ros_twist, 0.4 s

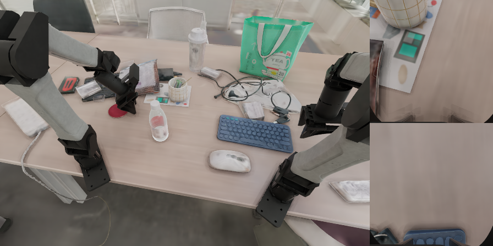R 211 -395 64, -1 -25 -97, -99 11 -2, 54. L 264 257 14, 18 -56 -81, -95 -32 2, 56. Camera -218 -49 542, 63 10 -77, 16 -99 0

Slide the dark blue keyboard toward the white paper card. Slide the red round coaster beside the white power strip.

right_twist: {linear: {x: 0.000, y: 0.000, z: 0.000}, angular: {x: 0.00, y: 0.00, z: 0.00}}
right_gripper: {position: 0.054}
left_twist: {linear: {x: -0.046, y: 0.100, z: 0.007}, angular: {x: 0.10, y: 0.09, z: 0.01}}
left_gripper: {position: 0.058}
